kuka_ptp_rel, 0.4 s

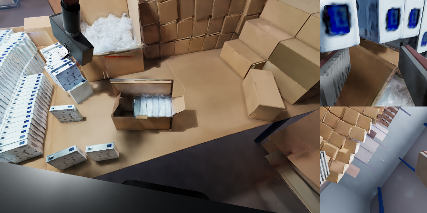R joints 96 62 -109 -95 59 -53 -37, 434 -444 467, 77 63 -11, -27 47 84, 70. L joints -57 85 80 -84 48 -60 0, 566 428 172, 24 49 -84, 40 74 54, 39. Torso joints 430. Base. Head 10 52. Camera 105 9 539, 61 9 -79, 16 -99 1

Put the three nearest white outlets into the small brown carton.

L: PTP_REL {A1 -4.13, A2 -0.81, A3 -1.10, A4 0.42, A5 -1.07, A6 -4.10, A7 2.50}
L: GRIP(38.3)
